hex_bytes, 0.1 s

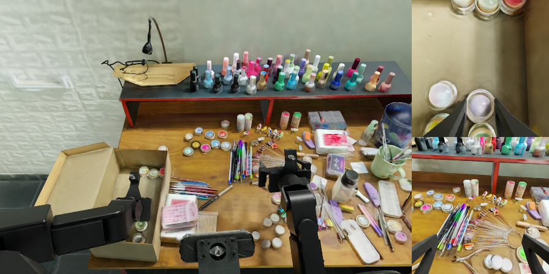R 202 696 507, -9 32 94, 99 -1 10, 99. L -219 818 428, 4 86 50, 100 -2 -4, 32. Camera 855, -1 75 66, 100 2 0

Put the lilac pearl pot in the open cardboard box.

8008008008008008000398077FD804800800800FFF
